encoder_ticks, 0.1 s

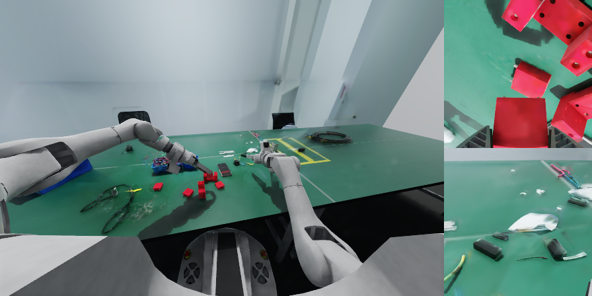R joints -68 1 -1 -102 -1 -55 -1, 511 -219 121, 90 0 -44, 0 -100 0, 119. L joints 17 58 68 -86 108 -56 38, 328 110 128, 18 -69 -70, 69 60 -41, 44. Base. Camera -242 25 574, 89 0 -46, 0 -100 0
1276,2059,2039,882,2042,1419,2039,119,2245,2704,2822,1066,3282,1415,2478,44,0,0,2048

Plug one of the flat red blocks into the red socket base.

1276,2059,2039,882,2042,1419,2039,119,2251,2818,2874,961,3512,1667,2661,0,0,0,2048
